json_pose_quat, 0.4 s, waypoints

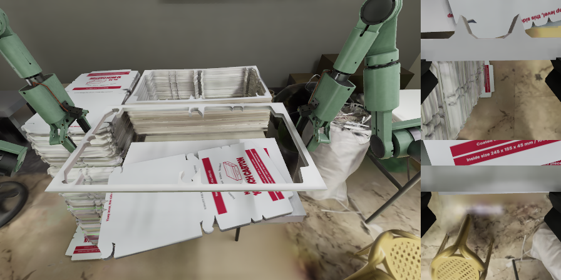R 553 -273 242, -1 14 -99, 100 0 -1, 75. L 564 393 240, -1 -14 -99, -100 0 1, 75. Base. Head 0 42. Camera 107 -3 639, 75 1 -66, 0 -100 -2
{"right": {"position": [0.553, -0.273, 0.242], "rotation": [0.054, -0.707, -0.703, -0.047], "gripper": 0.075}, "left": {"position": [0.564, 0.393, 0.240], "rotation": [0.053, 0.704, -0.707, 0.044], "gripper": 0.075}, "base": [0.000, 0.000, 0.000], "head": [0.000, 0.732]}

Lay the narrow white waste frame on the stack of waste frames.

{"right": {"rotation": [0.054, -0.706, -0.705, -0.048]}, "base": [0.019, 0.000, 0.000]}
